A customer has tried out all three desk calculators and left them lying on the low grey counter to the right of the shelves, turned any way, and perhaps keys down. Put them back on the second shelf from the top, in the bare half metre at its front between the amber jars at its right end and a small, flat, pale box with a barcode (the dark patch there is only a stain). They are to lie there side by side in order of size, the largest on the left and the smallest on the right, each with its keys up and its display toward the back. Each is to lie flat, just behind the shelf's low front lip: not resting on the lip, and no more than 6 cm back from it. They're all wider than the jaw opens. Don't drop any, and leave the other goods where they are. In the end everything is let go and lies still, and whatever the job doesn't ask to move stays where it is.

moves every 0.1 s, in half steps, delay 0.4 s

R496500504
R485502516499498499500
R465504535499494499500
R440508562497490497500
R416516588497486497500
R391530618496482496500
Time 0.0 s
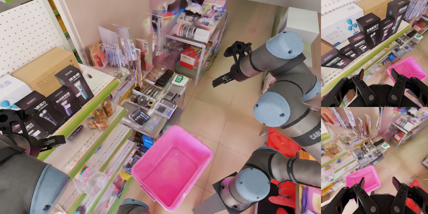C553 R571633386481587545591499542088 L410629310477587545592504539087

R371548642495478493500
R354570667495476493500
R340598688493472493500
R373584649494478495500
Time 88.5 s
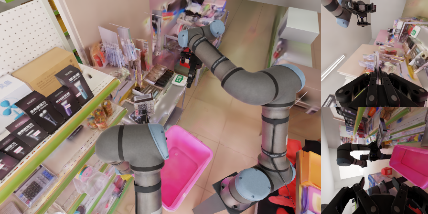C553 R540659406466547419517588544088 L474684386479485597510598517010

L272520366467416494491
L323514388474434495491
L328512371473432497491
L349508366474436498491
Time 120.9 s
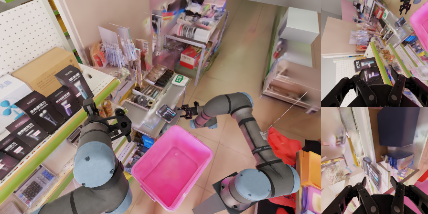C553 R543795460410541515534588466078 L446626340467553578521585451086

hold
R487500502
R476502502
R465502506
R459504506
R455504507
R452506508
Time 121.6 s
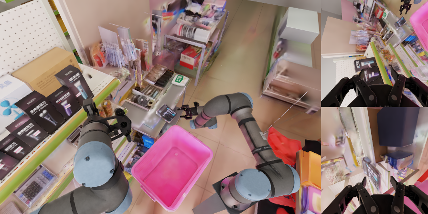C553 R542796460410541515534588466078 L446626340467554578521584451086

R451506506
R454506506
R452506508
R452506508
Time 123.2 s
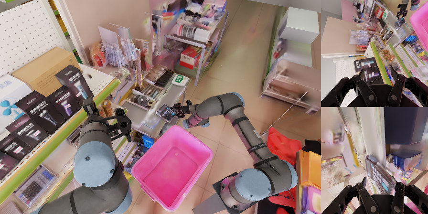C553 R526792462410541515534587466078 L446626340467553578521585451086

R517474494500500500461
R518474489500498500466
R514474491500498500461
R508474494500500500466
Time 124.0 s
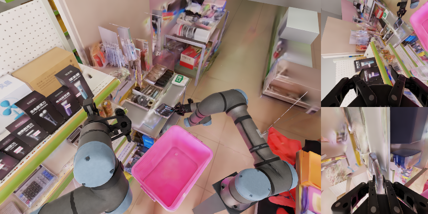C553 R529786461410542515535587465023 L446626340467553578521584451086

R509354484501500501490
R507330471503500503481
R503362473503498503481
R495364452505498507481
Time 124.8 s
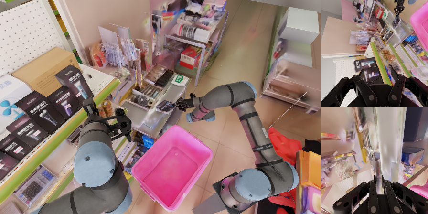C553 R530764458410541515534588466020 L446626340467553578521584451086

R471386405510496512490
R468384399510496512490
R464374388511496515490
R461364380512496517490
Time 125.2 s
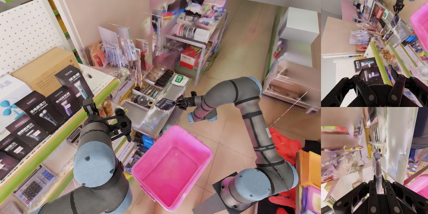C553 R527748448408536515530590470020 L446626340467553578521584451086

R469392406510496512490
R469390404510496512490
R468388399510496512490
R464376388512496514490
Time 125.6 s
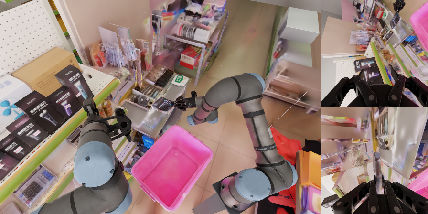C553 R523734436406531515526593474020 L446626340467553578521584451086

R461366380512498517490
R471394405510498512490
R471390402510498512490
R471386399510498512490
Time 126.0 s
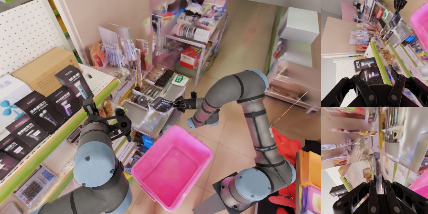C553 R520721424404525515521595478020 L446626340467553578521584451086

R466376390511498515490
R463366381512498517490
R471394405510498512490
R471390402510498512490
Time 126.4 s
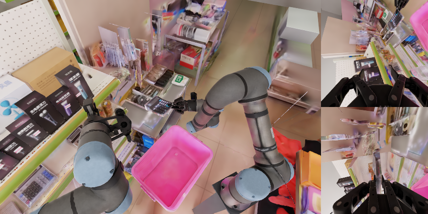C553 R516707412403519515516597483020 L446626340467553578521584451086

R471388399510498512490
R476410420507498510490
R484434441506498508490
R492460465
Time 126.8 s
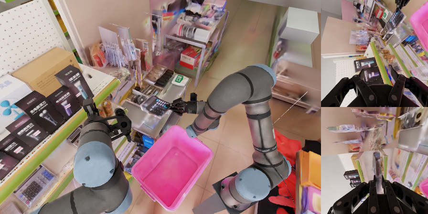C553 R511693399402513515511599487020 L446626340467553578521584451086

R495478482
R498488490
R500494494
R500496497
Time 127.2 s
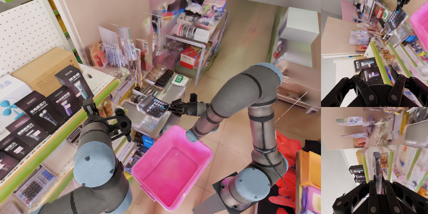C553 R509683390401509514507599490020 L446626340467553578521584451086

hold
hold
hold
hold
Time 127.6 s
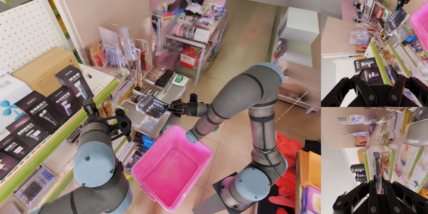C553 R508682389401508514506599491020 L446626340467553578521584451086

hold
R489504503
R458506505
R407510507501498499490
R344516501501496499490
R283518487503492500490
R224522463503490500490
R271518462501492501490
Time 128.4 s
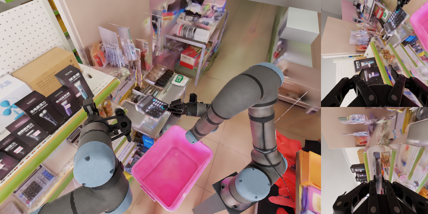C553 R506682389401508514506599491020 L446626340467553578521584451086

R240518431501492501490
R217518394501490501490
R271514406501492501490
R246514366501492501490
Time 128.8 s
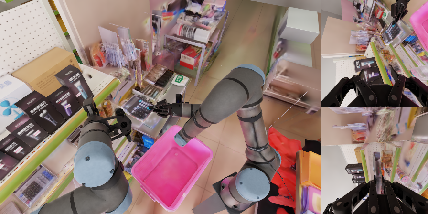C553 R480684388401508511507599492020 L446626340467553578521584451086

R316512393501494501490
R290512353500492503490
R279512318500492503490
R321510346500494503490
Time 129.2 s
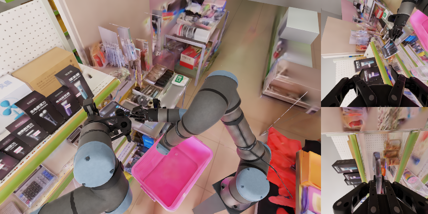C553 R450686377401507508506600493020 L446626340467553578521584451086

R319510319500492503490
R335508313500494503490
R351508316500494503490
R383506346
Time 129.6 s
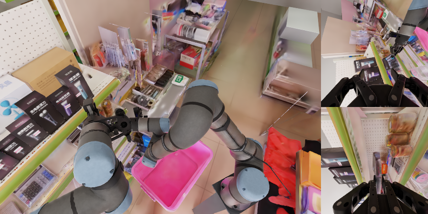C553 R425687360400506504506600494020 L446626340467553578521584451086

R423504391
R455504434
R476504464
R488502483
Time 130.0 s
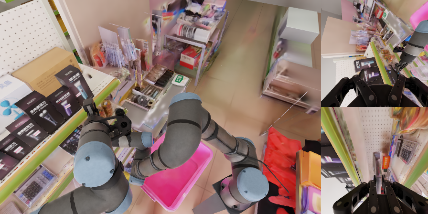C553 R406688339400505502504600494020 L446626340467553578521584451086

R494502492
R497502494
hold
hold
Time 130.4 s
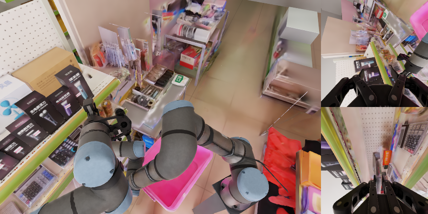C553 R401688331400504501504600494020 L446626340467553578521584451086

hold
hold
hold
hold
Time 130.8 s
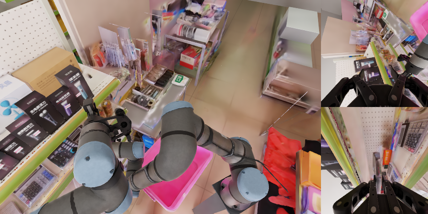C553 R400688330400504501504600494020 L446626340467553578521584451086

R492508506499498499490
R482514508497498497490
R475522509496498496490
R468526511495500493490
R465530511494500492490
R464532513494500492490
R464532513494500492490
R472524510495500493490
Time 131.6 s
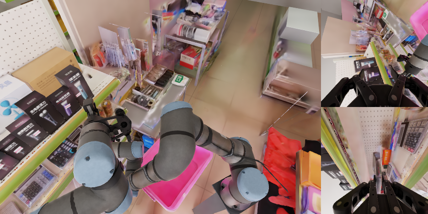C553 R397691331400506501506600493020 L446626340467553578521584451086

R472524510495500493490
R472524510495500493490
R468528511495500493490
R465530511494500492490
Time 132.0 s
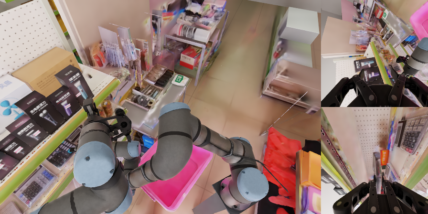C553 R394694332400509501509599490020 L446626340467553578521584451086

R464530513494500492490
R462532511494498492490
R462532511494498492490
R472524510495498493490
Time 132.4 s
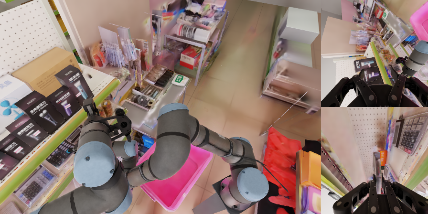C553 R390697333401512500512599489020 L446626340467553578521584451086

R472524510495500493490
R472526510495500493490
R471528511495500493490
R468532511495500493490
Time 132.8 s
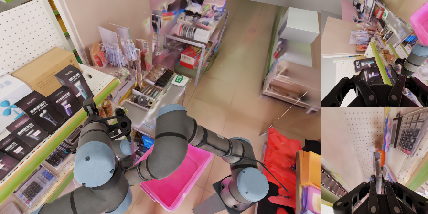C553 R386701335401515499515598486020 L446626340467553578521584451086

R467534513497500492490
R465534511497500492490
R472526510495500493490
R475530509498500493490
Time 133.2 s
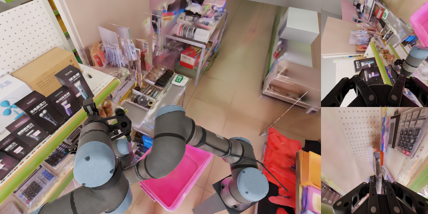C553 R382704336402518499518597484020 L446626340467553578521584451086

R479532511498500493490
R479536511498500493490
R479540511498500493490
R483540509
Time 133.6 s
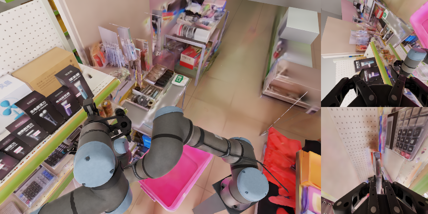C553 R379708337402521499521596483020 L446626340467554578521584451086

R489538506
R493528505500500497514
R497518503
R499510501
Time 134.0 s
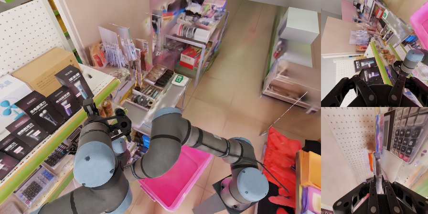C553 R376712338403524499524596482020 L446626340467554578521584451086

R500504503
hold
R501502501500500500489
R501502501500500500489
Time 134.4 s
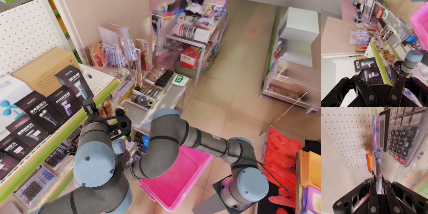C553 R375715338403525499525595482022 L446626340467553578521584451086

R500502500500500500489
hold
hold
hold
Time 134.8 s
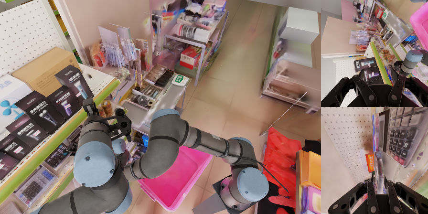C553 R375715338403525499525595482033 L446626340467553578521584451086

hold
hold
hold
hold
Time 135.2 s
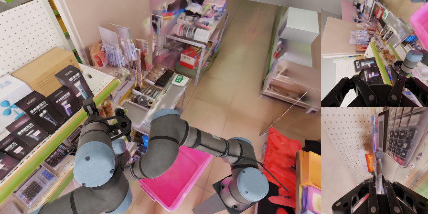C553 R375715339403525499525595482022 L446626340467553578521584451086

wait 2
R504504501495498485516
R510510501492496471516
R515520498486496460523
R520528496481498455523
R518530495484498461511
R525524491487500469509
R532516486489500476500
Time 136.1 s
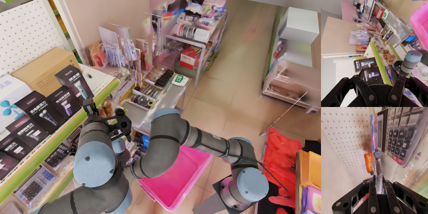C553 R376717338405532497532593481034 L446626340467553578521584451086

R529508486492500485500
R540492483495500490508
R552478480497500494506
R566442485497500494523
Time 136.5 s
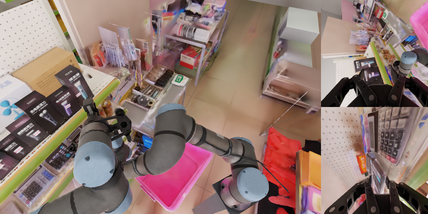C553 R378720338411546494546585475045 L446626340467553578521584451086

R579408491497500494523
R588380499497500494536
R595364503497500494534
R574392506497500494522
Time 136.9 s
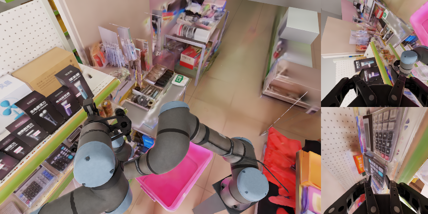C553 R383719336413549493549583474052 L446626340467553578521584451086

R553426505497500497517
R533458503499500499505
R517480502
R510490501
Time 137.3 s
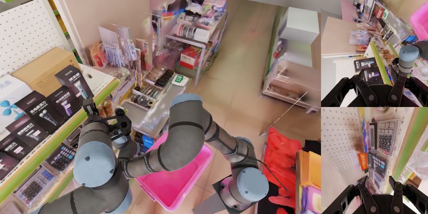C553 R393705335414551493551582473083 L446626340467553578521584451086

R507496501
R504498501
hold
hold
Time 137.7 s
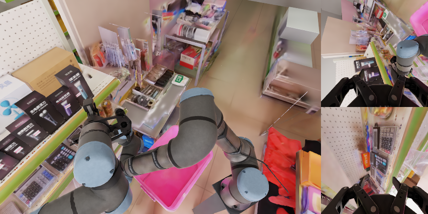C553 R396700336415551492551581472088 L446626340467553578521584451086

hold
hold
hold
hold
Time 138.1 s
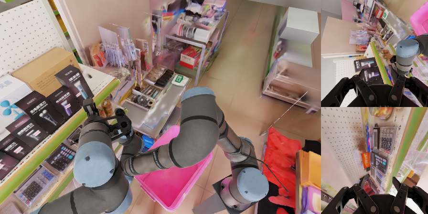C553 R397699336415552492551581472088 L446626340467553578521584451086

hold
hold
hold
hold
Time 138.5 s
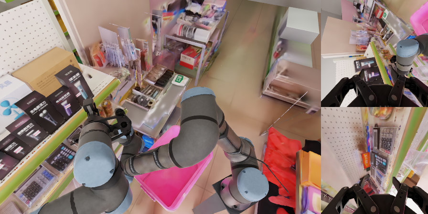C553 R397699336415552492551581472088 L446626340467553578521584451086

hold
hold
hold
hold
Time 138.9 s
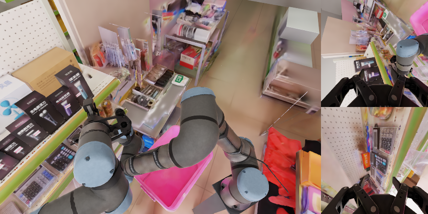C553 R397700336415552492551581472088 L446626340467553578521584451086

hold
hold
hold
hold
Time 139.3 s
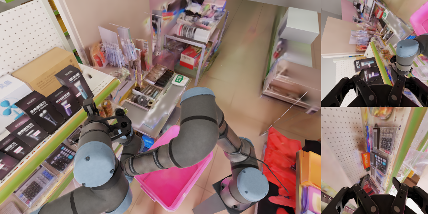C553 R397700336415552492551581472088 L446626340467553578521584451086

done
